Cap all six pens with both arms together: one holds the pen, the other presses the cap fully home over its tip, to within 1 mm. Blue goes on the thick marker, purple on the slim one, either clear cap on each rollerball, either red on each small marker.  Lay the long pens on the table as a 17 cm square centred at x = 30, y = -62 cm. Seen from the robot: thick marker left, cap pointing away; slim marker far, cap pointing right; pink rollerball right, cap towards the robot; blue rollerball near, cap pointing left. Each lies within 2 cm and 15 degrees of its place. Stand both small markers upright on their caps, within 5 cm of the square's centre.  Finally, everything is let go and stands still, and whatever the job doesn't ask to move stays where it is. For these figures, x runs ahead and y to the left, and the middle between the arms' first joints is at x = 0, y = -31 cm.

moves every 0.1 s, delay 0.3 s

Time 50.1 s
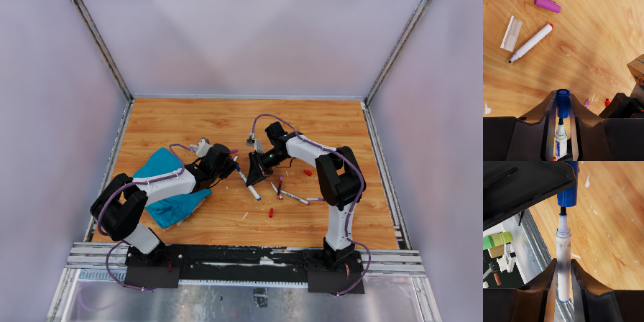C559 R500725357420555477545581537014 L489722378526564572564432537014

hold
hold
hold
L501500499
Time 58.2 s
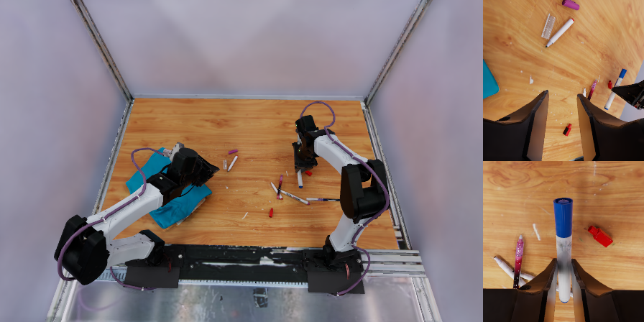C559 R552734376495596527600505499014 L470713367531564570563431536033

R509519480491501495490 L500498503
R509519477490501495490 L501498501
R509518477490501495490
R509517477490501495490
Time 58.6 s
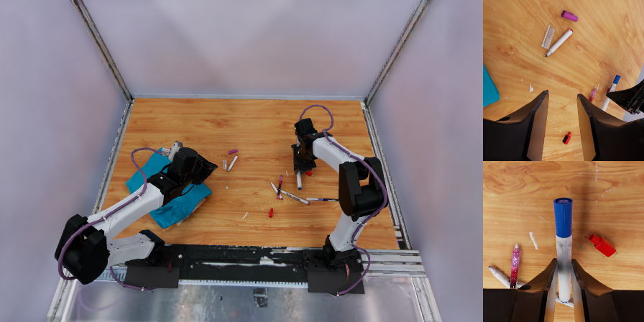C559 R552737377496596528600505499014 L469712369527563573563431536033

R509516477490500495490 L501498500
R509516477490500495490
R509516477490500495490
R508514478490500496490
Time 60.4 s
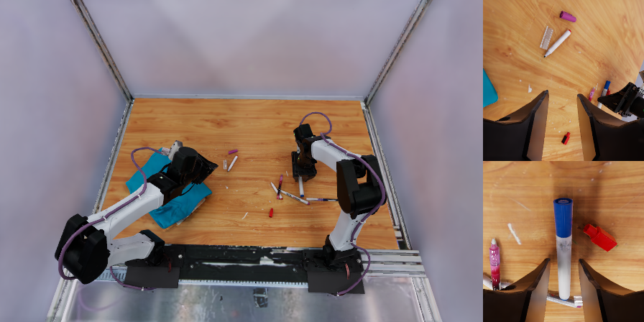C559 R555742371500598519600500498032 L469712369528562573563431535033

hold
R500499500 L498503498499499501500
R500499498499500500500 L497504497498499502500
R500496496 L500505496496501506509
R501492494498500500500 L503504495494503509509
R501482494 L519496499492508515506
R501472495498500500500 L532492500491512520500
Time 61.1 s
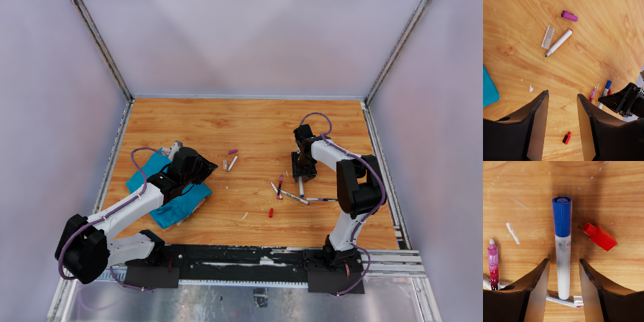C559 R555742370500598518600500498032 L469712369528563573563431536033

R499461503501499501500 L550489501490518524500
R497453512504498501500 L557490501490520527500
R502457518508496502500 L559500499491521530500
R509463520509494503500 L559510495491522532500
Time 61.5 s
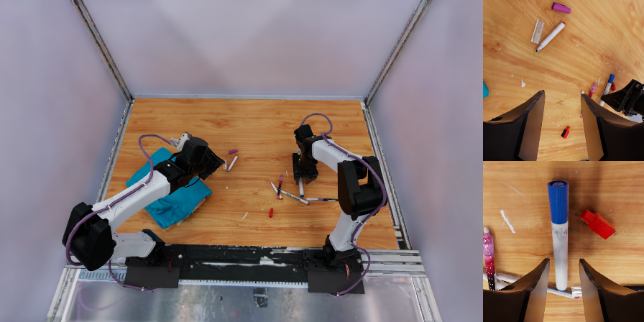C559 R556741367501599515600499498032 L475708371527568568570438535041

R529474522510495503500 L555525489491523533500
R545480527511497504500 L552534486492523534500
R552486528512499504500 L550546482493523533500
R549489529513500503500 L550553480495524532500
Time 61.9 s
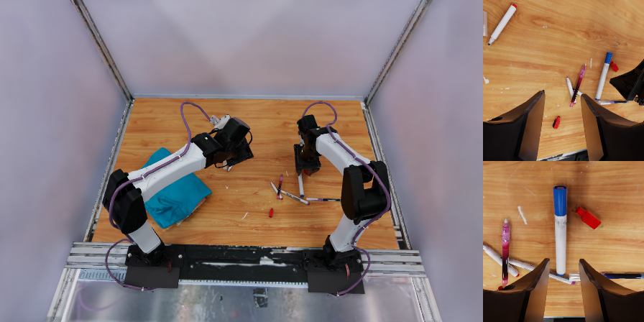C559 R557730372500598521600500500032 L503701374527578556589458516041

R531491524511497503500 L545556480497521528500
R516493518509496503500 L541556481499519524500
R504494514507495503500 L523548485500513518500
R498494512506496502500 L509539489500508514500
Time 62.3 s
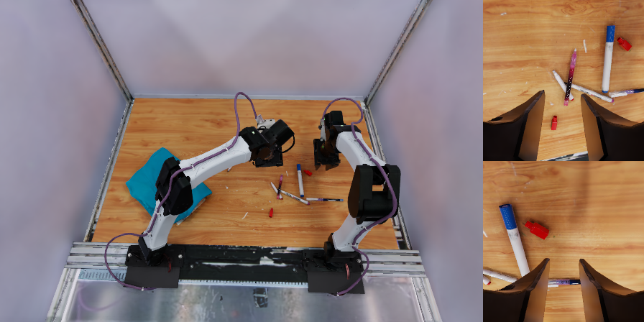C559 R575728377500596527600501494032 L526711371520586546598480493041

R496494510505496502500 L495527493501503511500
R496494509504497502500 L492516498502501508500
R496495509504497502500 L493511499502500507500
R496495509504498502500 L493510499502500506500
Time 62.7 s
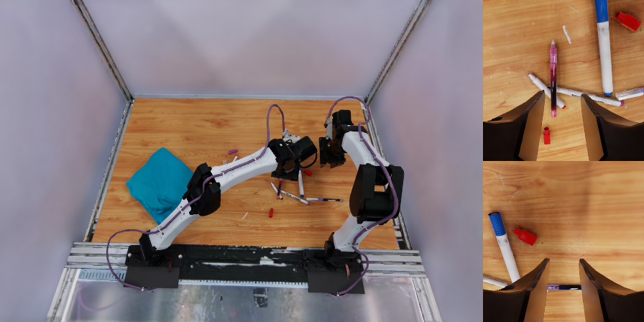C559 R578728378500596529600502496032 L537725366515590541597493479041

R497495508504498502500 L494510499501500506500
R498495507503499501500 L494510498501499506500
R499495505 L494510498501499506500
R499496504 L493511498501499506500
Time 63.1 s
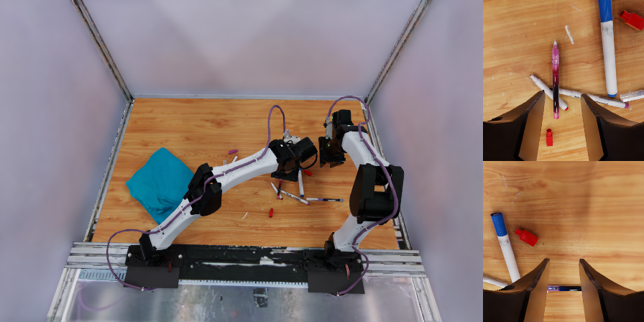C559 R578728379498595530600503497032 L536726366514590541597495478041

R500496504 L494510497501499505500
R501496503 L496507497501500503500
R501497503 L498505497
R500498501 L498505498
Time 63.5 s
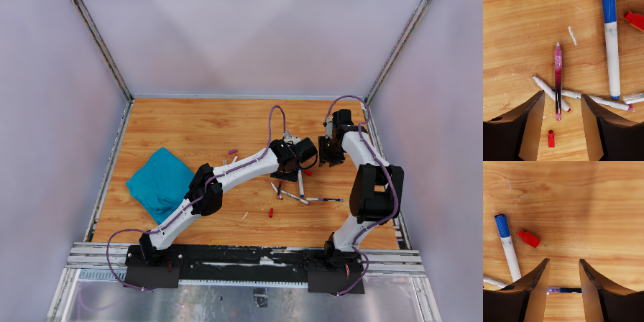C559 R577727380497595531600504498032 L536727367512590542598497478041

hold
hold
L501498501
L502497501
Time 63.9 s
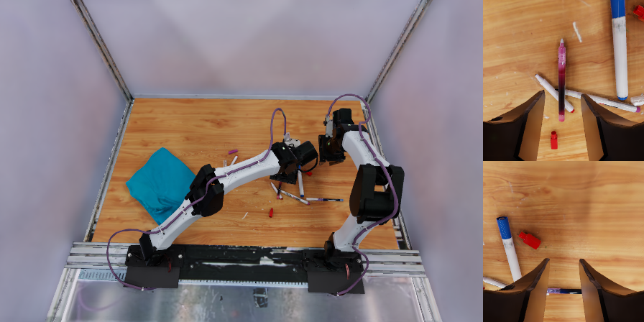C559 R577727381497594533600503498032 L535729366509590542597501478041

L502496502
L502495502
L502495501
L501494501
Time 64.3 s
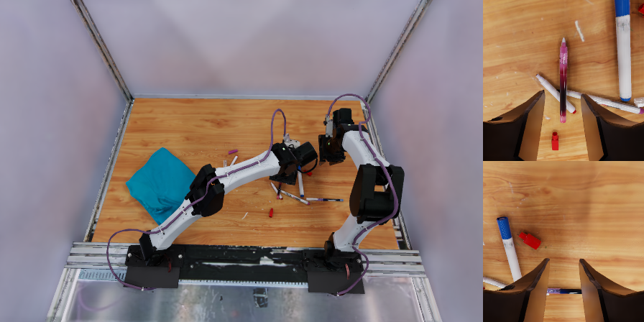C559 R577727381497594533600503498032 L534730366508590542597501478041

L501494501
L500494501
R495499504502501501500 L504496503501500498488
R489498510504501502500 L508499505502500496488
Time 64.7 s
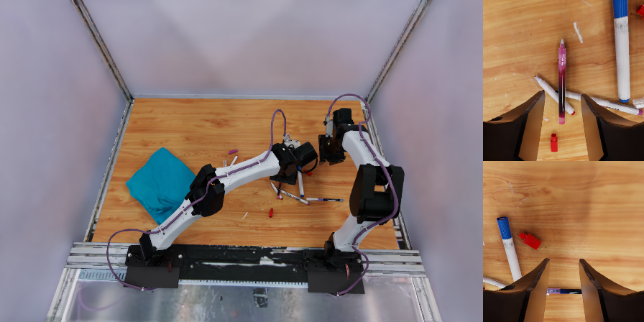C559 R577727381497594533600503498032 L535730366509590542597501478041

R483499513504500503500 L506507505502501496492
R478500515504499502500 L503517504501501498500
R483501512503499502500 L497522502
R489504508 L498519502500501500500
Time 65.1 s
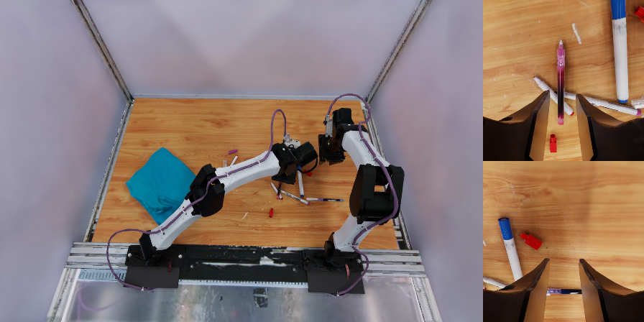C559 R576726381497594534600504498032 L535730366510590543597500478030

R496507504 L499512502
R497507503 L502505502
R497507503 L501502501
R498507502 L500500501500502499500
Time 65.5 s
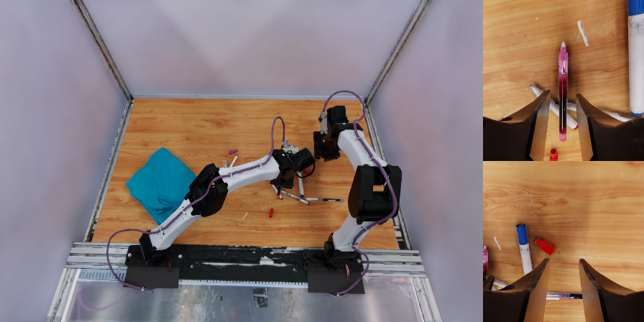C559 R572725384496593537600505499032 L534739365508590542597501478030

R498507501 L500497501
R498506500 L500497501
R498504499 L500497501
R498502499 L499498500
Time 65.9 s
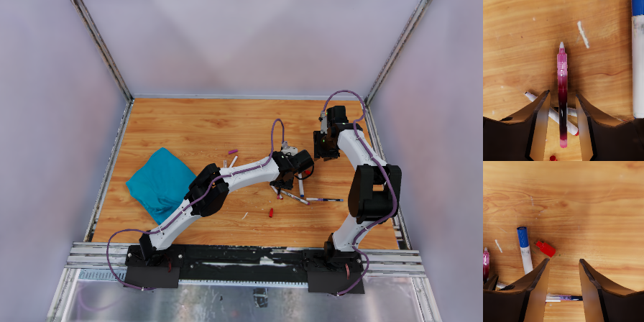C559 R572725385496593538600505498032 L534741366509590543597501477030

L499497500
L499498500
L499497500
R500501498 L499498500
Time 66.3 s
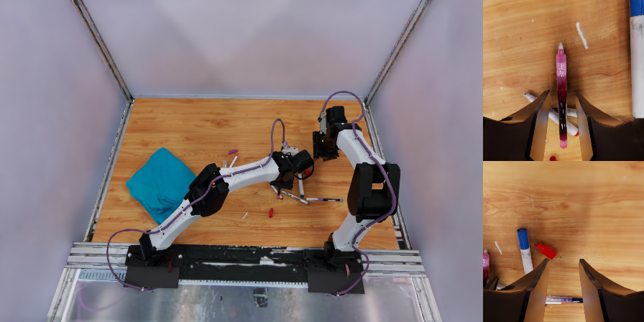C559 R571726385495593537600506499032 L534741366510590543597501476030

L500498500
L500498500
hold
hold
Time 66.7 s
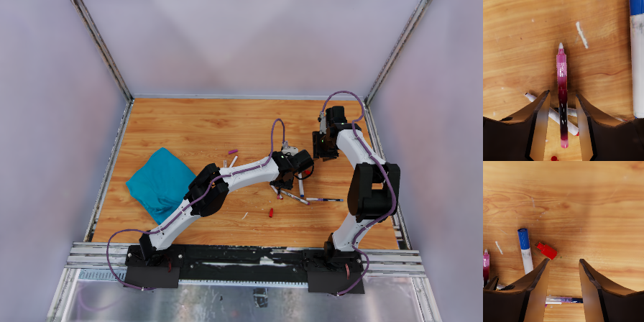C559 R571726385495593537600506499032 L534741366510590543597501476030

hold
hold
hold
hold
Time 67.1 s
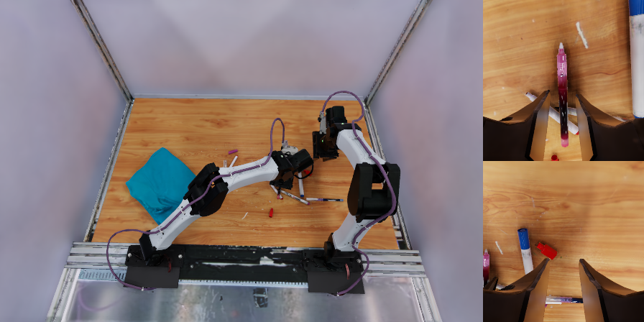C559 R571726385495593537600506499032 L534740366510590542597500476030

L500500500500499500470
L500500500500499500470
L500500500500499500482
L500500500500499500492
L500500500500500500492
L500500500500500500492
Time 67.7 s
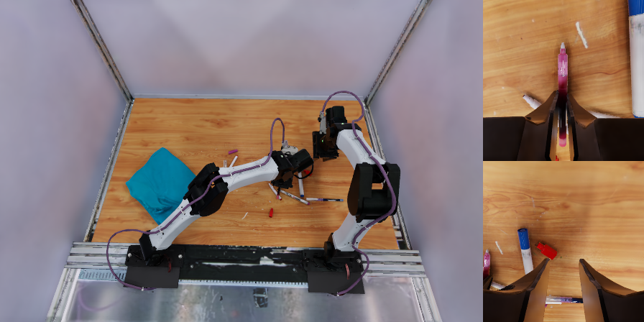C559 R571726385495593537600506499032 L534740366511590542597500476009

hold
hold
L499500499500500501492
L497501499
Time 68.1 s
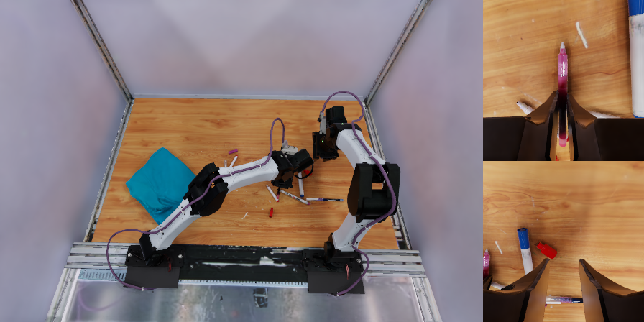C559 R571726385495593537600506499032 L534740366511590542597500476009

L494497497499500503492
L491494496498500504492
L492481497498500504492
L495468499500500503492
L504457507505503500492
L508456512509506499492
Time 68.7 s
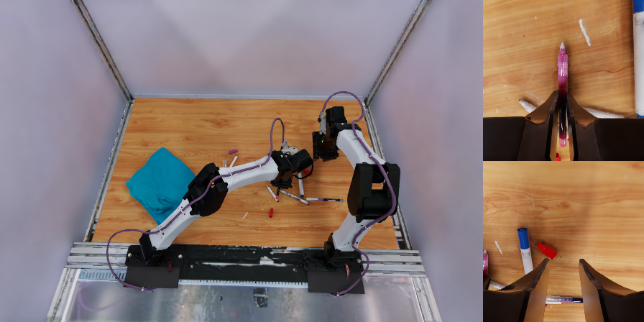C559 R571726385495593537600506499032 L533740365509591541597502476009

R501500499499501500500 L503462511515514504492
R501500498 L498465510522522508492
R496498498498503500500 L491465504530531514492
R491496498497505500500 L490461498536539516492
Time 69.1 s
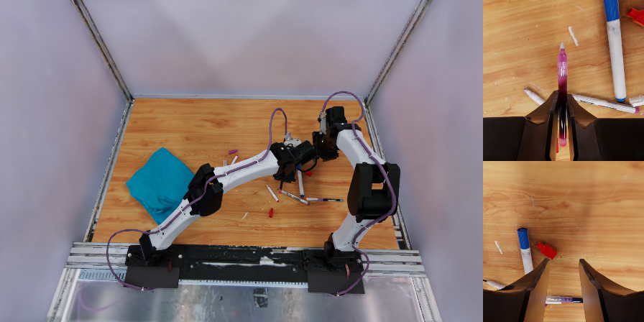C559 R571726385495593537600506499032 L536728367513589544596499473009

R474490504497505500500 L494459493541544517492
R461482511498505500500 L498459494544547516492
R445475520501504499500 L498466496546547515492
R436473523502504499500 L498472498547546515492
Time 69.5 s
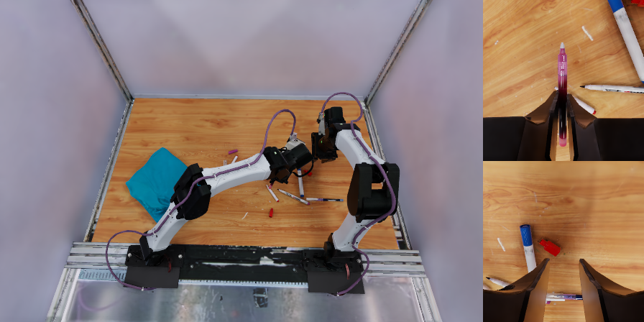C559 R569727383495594534600507497032 L529720366516580558584519449009

R431477520502505499500 L497481497547546515492
R430481518501506499500 L498485494547546514492
R430488514501506499500 L494496491543543514492
R429492512502507499500 L492504489539541514492
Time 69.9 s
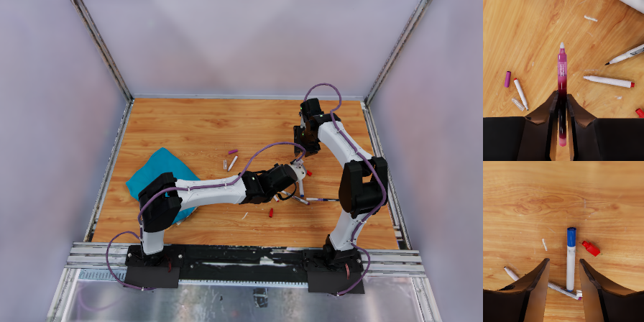C559 R553721387493594534600508499032 L522714360533564569552549430009

R428498508502506499500 L498506490531533511492
R427502506503506499500 L504507491524527508492
R425507504504506500500 L517497495516518502492
R425511502504506501500 L525493496511512498492
